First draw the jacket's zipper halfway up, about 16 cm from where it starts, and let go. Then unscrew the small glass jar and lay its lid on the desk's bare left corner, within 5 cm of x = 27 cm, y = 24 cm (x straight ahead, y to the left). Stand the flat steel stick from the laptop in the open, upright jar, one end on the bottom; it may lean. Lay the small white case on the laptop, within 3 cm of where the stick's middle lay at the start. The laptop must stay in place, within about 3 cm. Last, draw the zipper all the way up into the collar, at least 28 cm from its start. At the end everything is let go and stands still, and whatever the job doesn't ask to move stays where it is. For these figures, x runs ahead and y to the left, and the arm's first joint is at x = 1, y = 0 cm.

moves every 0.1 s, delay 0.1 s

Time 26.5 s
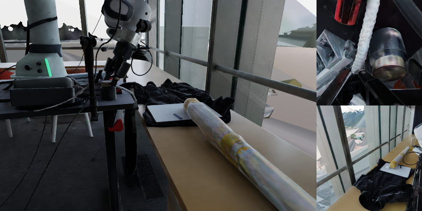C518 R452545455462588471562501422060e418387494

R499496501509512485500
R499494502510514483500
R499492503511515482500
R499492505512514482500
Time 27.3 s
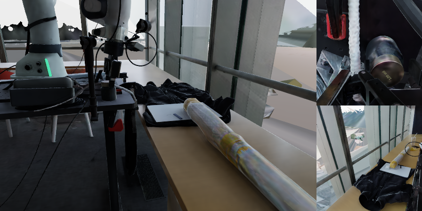C518 R452545453487599492540498409060e410383486

R501492507508509486500
R502493507506506490500
R501494506504503494500
R502494506502501497500
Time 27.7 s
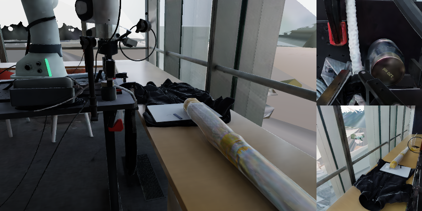C518 R452545453498600500531500405060e407382484

R502494505
R502495506
R502495505
R502495505
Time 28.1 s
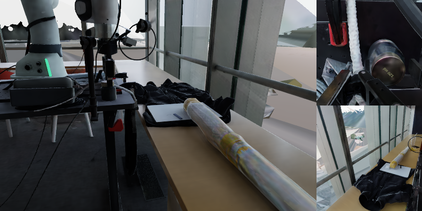C518 R452544454499600500531500405060e406382484

R501496503
R500498502
hold
hold
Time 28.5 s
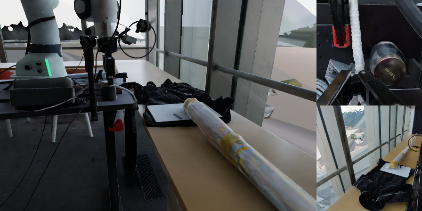C518 R453543455501600501531501405060e404381484

hold
hold
hold
hold
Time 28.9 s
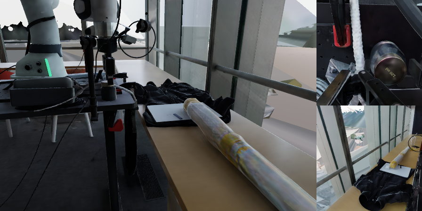C518 R453543455501600501531501405060e404381484

R498502499500501501460
R497503498500501501460
R497503498500501501460
R497503499500500501460
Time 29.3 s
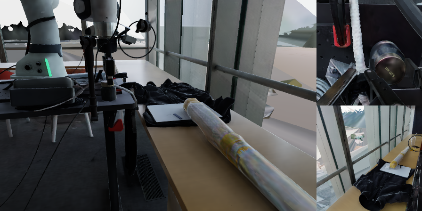C518 R453543455501600501531501405047e404381484

R497503499500500501460
R497503499500500501460
R491508501500500503490
R484513503501500505490
R479516504501500506490
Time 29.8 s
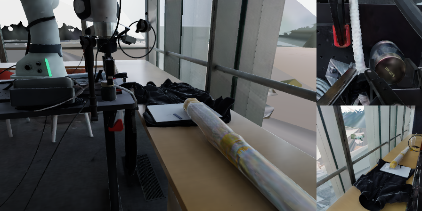C518 R453543455501600501530501405047e404381484

R475519505501500507490
R475519505501494507490
R475519505501487507490
R474519505501481507490
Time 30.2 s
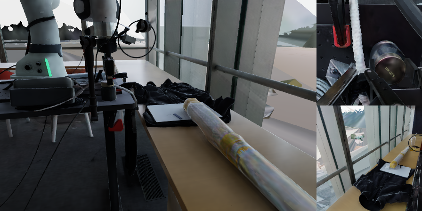C518 R453543455501600502532501405047e404381483

R474519506501477507490
R474519506501474507490
R474519505501473507490
R474519505500472507490
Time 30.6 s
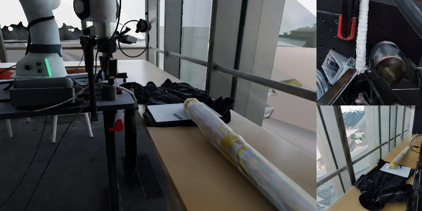C518 R452543455501600502550501413047e403381483

R475519505500471507490
R475519505500471507490
R475519505500471507490
R478516504500474506490
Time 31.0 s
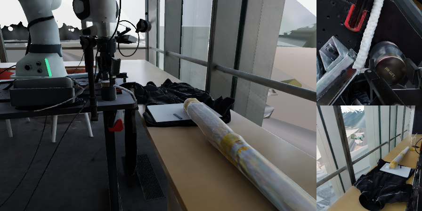C518 R452543456501600502571501429047e403381483

R482514503500476505490
R491508501499483503490
R499503498499489501490
R499503498499493501490
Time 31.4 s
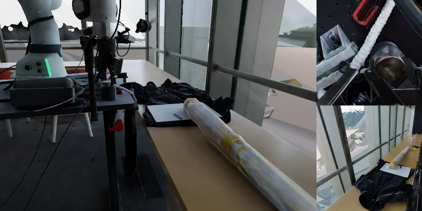C518 R452543456500600502583501444047e403381483

R499503498499495500490
R499503498499496500490
R499503498499497500490
R499503498
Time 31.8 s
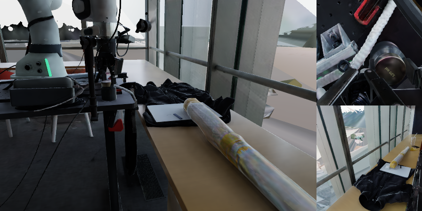C518 R452543456500600502584501446047e403381483

R499503498
R499503498
R499503498
R499503498
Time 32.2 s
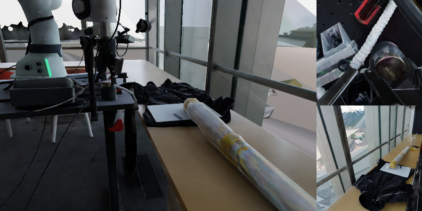C518 R452543456500600502585501447047e403381483

R499503498
R499503499499499500514
R500503499499499500510
R499503498499509501510
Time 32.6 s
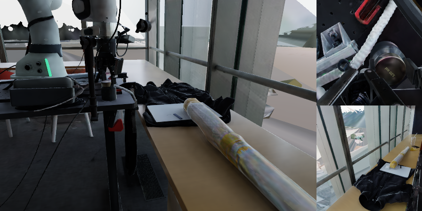C518 R452543456500600502585501447050e403381483

R500503497499519500500
R502502497499533500500
R504500497499543500500
R505500498499546500500
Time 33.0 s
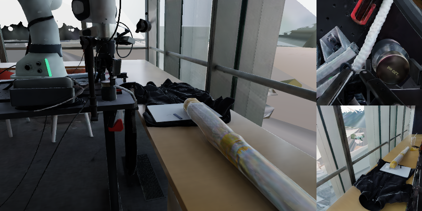C518 R451544455499600501574501433057e404381483

R506499498499546500500
R507499499499540500500
R507499498499535500500
R507499499500524499500
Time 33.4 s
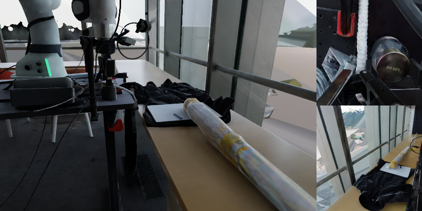C518 R450544455499600500545501410057e404381483

R506499499500515499500
R506499499500508499500
R507499499500506500500
R507499499500505499500
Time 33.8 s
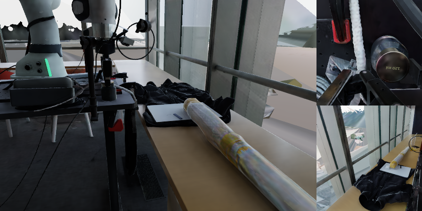C518 R450544455499600500529501404057e404381483

R507499499500504499500
R506499500
R504500500
hold
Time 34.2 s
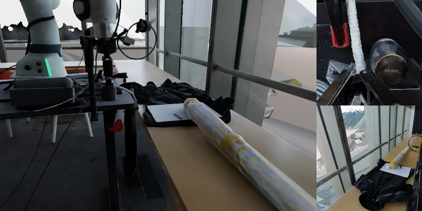C518 R452544455500600500526500403057e405381484

hold
hold
hold
hold
